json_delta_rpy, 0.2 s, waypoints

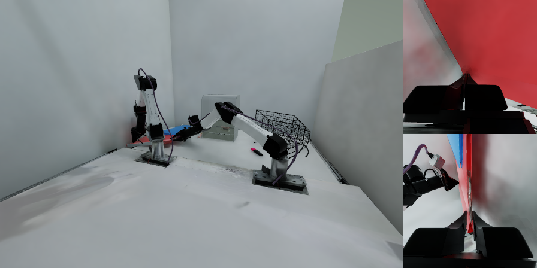R 225 343 38, -3 92 -39, 2 -39 -92, 12. L 153 612 15, -3 28 -96, -6 -96 -28, 0. Camera -700 -224 399, 89 34 -29, 36 -93 0

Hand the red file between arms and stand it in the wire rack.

{"right": {"position": {"x": 0.3, "y": 1.7, "z": -4.0}, "rotation": {"roll": -0.3, "pitch": 0.9, "yaw": -0.5}, "grip": 0.00}, "left": {"position": {"x": -1.7, "y": 1.1, "z": 4.0}, "rotation": {"roll": 1.1, "pitch": 0.0, "yaw": 0.1}}}
